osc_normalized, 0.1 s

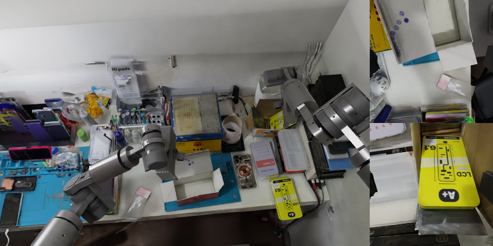R 654 -389 188, -1 -11 -99, 99 -11 0, 96. L 441 86 255, -1 -18 -98, -100 8 -1, 96. Camera 44 51 1379, 45 -1 -89, -7 -100 -2

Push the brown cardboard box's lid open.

[0.004, -0.005, -0.005, 0.000, 0.000, 0.000, -1.00, 0.000, 0.000, 0.000, 0.000, 0.000, 0.000, -1.00]
